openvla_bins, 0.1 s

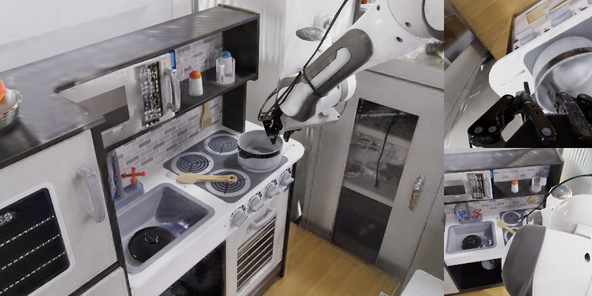R 159 -27 1157, -9 64 77, -96 16 -24, 34. Camera 737, -1 -84 -54

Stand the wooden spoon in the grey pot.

123 124 120 128 118 122 98
